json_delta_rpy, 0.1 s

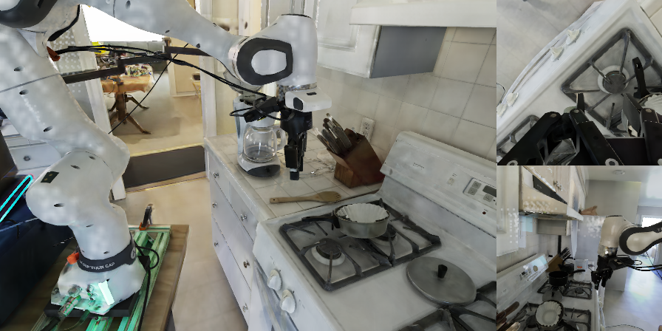R 465 94 276, 10 -7 -99, 38 92 -3, 47. Camera 327 -501 617, 2 88 -48, 100 -1 2

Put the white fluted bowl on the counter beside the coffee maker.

{"arm": {"position": {"x": 19.3, "y": 7.4, "z": -11.7}, "rotation": {"roll": 0.7, "pitch": -1.8, "yaw": -3.4}, "grip": 0.29}}
